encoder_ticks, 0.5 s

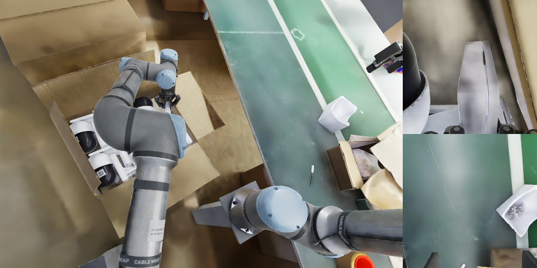R joints -137 -90 -86 -94 90 -33, 235 -729 346, 0 1 -100, -26 -96 -1, 87. L joints -118 -175 -35 -82 84 -15, 594 -223 -275, -37 8 -92, -22 -98 0, 26. Camera 123 54 727, 25 -36 -90, -41 -88 24
485,1020,1074,976,3075,1678,87,706,61,1648,1113,3006,1880,26

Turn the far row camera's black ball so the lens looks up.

485,1020,1074,976,3075,1678,87,707,118,1613,1097,3007,1881,0
